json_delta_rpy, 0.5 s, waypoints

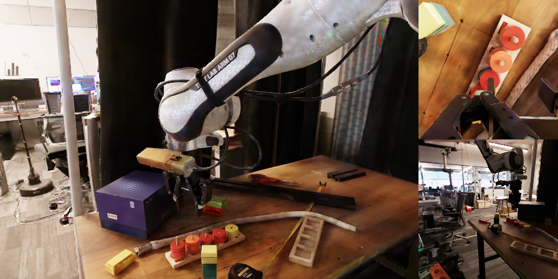R 615 93 117, 0 0 -100, 98 20 0, 51. Camera 121 479 461, 71 -66 -25, -69 -73 -3

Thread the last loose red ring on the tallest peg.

{"arm": {"position": {"x": -2.0, "y": -0.1, "z": -0.5}, "rotation": {"roll": 0.0, "pitch": 0.0, "yaw": 0.1}}}
